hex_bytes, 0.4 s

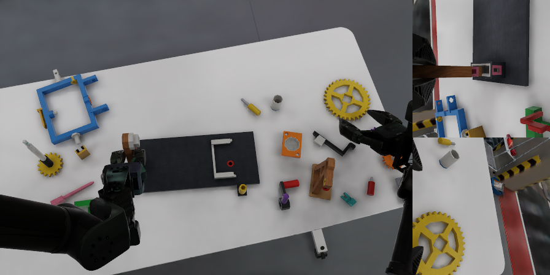R 381 1022 472, -46 51 73, 89 28 36, 96. L -183 955 341, -7 71 71, -100 -1 -9, 16. Camera 1099, 0 93 37, 100 0 0

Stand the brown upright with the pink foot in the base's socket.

800800800800800800000837805835800800800FC6
